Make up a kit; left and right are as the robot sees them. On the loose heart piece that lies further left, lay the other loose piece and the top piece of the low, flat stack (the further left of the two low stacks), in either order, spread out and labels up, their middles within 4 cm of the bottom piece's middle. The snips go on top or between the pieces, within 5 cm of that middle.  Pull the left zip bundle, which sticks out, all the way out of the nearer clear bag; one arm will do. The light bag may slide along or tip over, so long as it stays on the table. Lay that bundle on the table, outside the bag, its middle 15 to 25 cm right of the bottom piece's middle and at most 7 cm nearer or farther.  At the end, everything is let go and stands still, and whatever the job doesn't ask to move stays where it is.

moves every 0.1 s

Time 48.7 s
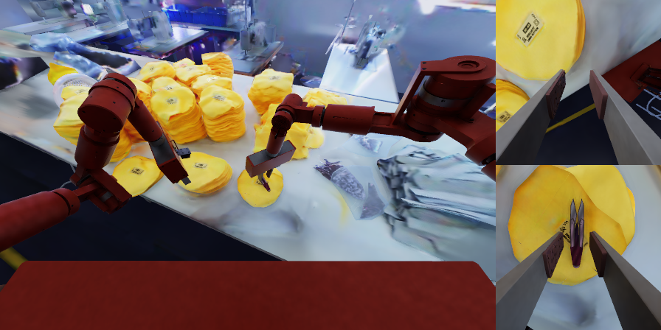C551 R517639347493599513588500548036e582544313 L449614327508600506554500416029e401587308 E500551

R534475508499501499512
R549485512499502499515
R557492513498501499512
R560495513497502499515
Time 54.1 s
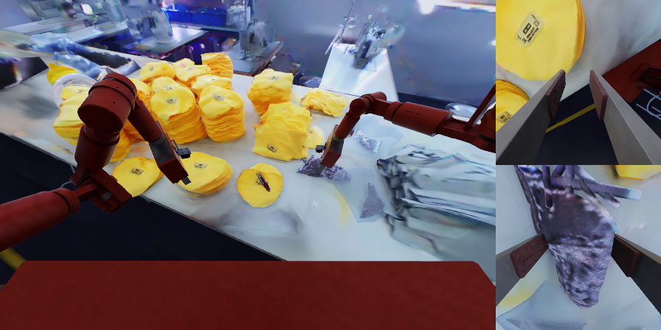C551 R578648365495600503540499591070e619551311 L449614327508600506554500416029e401587308 E500551

R482500495500477501500
R484500493500477501500
R485500490500477502500
R486499488500478503500
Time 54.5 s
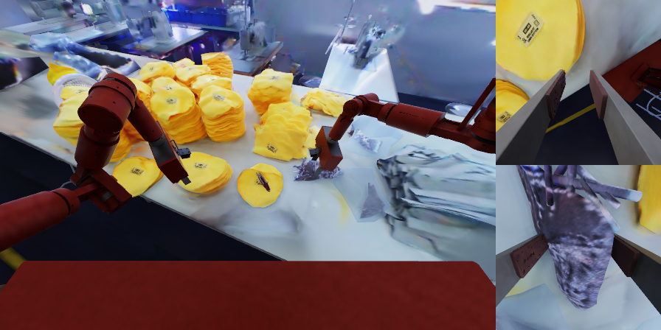C551 R571648362492600501506499600069e618552311 L449614327508600506554500416029e401587308 E500551

R488500487500478503500
R489500486500478503500
R490499485500478503500
R491500482499477503500
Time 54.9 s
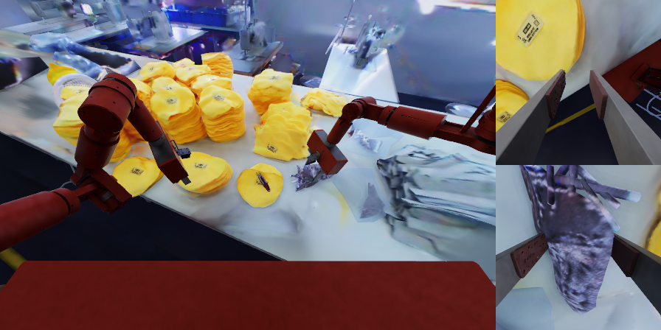C551 R566648355488599498471499596069e620552311 L449614327508600506554500416029e401587308 E500551

R491500481498477503500
R492499479498478503500
R493499477498478503500
R494500474498478503500
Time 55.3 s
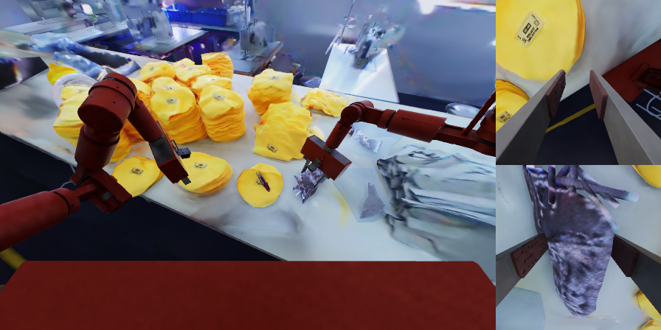C551 R563648347486599491443499582069e621553310 L449614327508600506554500416029e401587308 E500551

R495500472498478502500
R497500469499477501500e503493499
R498500466500477500500
R498499465500478500500
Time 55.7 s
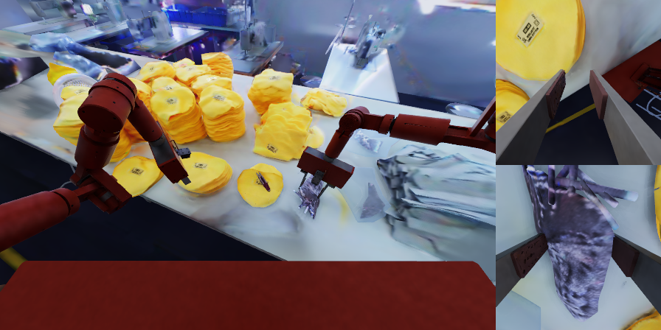C551 R560648332488598484416499554069e623551310 L449614327508600506554500416029e401587308 E500552

R499500463500477500500
R501500479500487499500
R501500496
hold
